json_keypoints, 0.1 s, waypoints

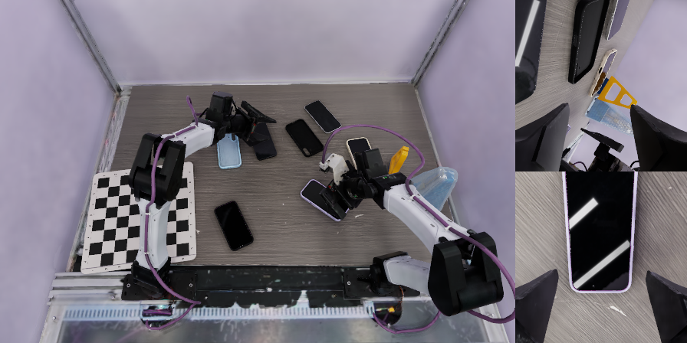R 233 -210 60, 35 42 -84, 76 -65 -1, 88. L 469 -7 99, 41 -75 -52, 44 -33 83, 60. Camera -162 16 953, 48 1 -87, -1 -100 -2
{"right": {"points": [190.7, -261.4, 160.0, 191.4, -175.3, 60.3, 274.0, -245.6, 59.2]}, "left": {"points": [419.7, 83.0, 160.6, 486.7, -20.3, 131.9, 451.6, 6.1, 65.5]}}

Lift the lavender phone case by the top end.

{"right": {"points": [191.0, -256.5, 144.1, 193.5, -168.8, 45.7, 276.7, -239.4, 45.4]}, "left": {"points": [418.7, 82.6, 160.8, 487.3, -19.6, 131.9, 452.0, 6.6, 65.4]}}
